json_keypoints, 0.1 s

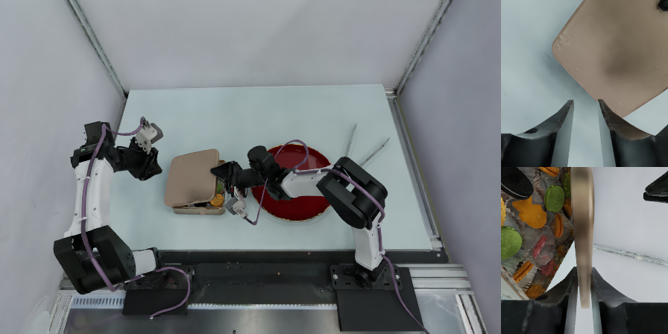R 295 141 129, 1 95 -32, 0 32 95, 12. L 286 312 191, 51 -49 -70, -70 -72 0, 26. Camera -175 0 967, 51 3 -86, 1 -100 -3
{"right": {"points": [293.4, 27.6, 166.3, 294.6, 136.3, 113.1, 294.6, 146.6, 143.9]}, "left": {"points": [224.9, 371.2, 275.7, 270.3, 295.3, 191.4, 302.4, 328.4, 191.5]}}

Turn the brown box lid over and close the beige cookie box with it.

{"right": {"points": [295.4, 25.5, 159.9, 296.5, 136.4, 113.0, 296.6, 142.6, 132.0]}, "left": {"points": [224.7, 371.1, 276.0, 270.1, 295.2, 191.7, 302.2, 328.3, 191.8]}}
